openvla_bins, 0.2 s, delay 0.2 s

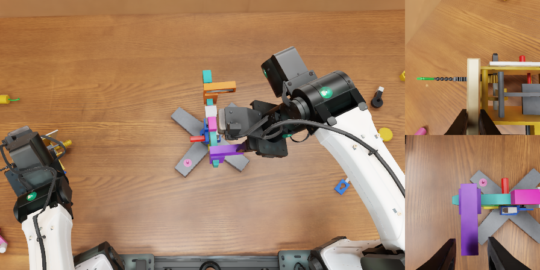R 78 15 695, -50 33 80, -7 -94 34, 28. L -403 71 784, -66 -12 74, 71 -44 55, 10. Camera 913, 0 -34 -94

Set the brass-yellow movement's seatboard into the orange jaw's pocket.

128 128 128 128 128 128 73 135 123 124 110 120 148 0
